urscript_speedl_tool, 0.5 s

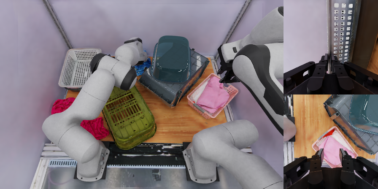R 346 549 412, -5 98 17, -6 -17 98, 34. L -303 846 756, -98 0 -20, 0 100 -1, 5. Camera 953, -1 86 50, 100 1 0

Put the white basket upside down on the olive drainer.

speedl(in_tool([0.000, 0.000, 0.000, 0.00, 0.00, 0.00]), a=5) # right
rq_move(153) # right
speedl(in_tool([-0.001, -0.068, -0.006, 0.01, 0.01, 0.00]), a=5) # left
rq_move(255) # left
